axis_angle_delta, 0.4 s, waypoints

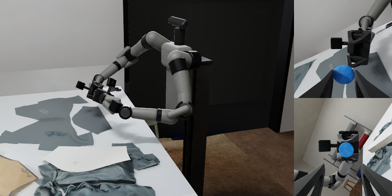R 493 -90 193, 16 93 32, 48 21 -85, 53. L 500 -6 211, 8 -100 0, -86 -7 -50, 31. Base. Camera 896 1673 806, -35 -87 -34, -93 37 0

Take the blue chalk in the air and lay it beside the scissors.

right position: 1.0 6.2 1.0; rotation: 0.26 0.37 -0.89 0.7; gripper: 5.3
left position: 0.1 0.2 0.1; rotation: -0.84 -0.35 0.41 0.3; gripper: 2.7
base: 0.0 0.0 0.0
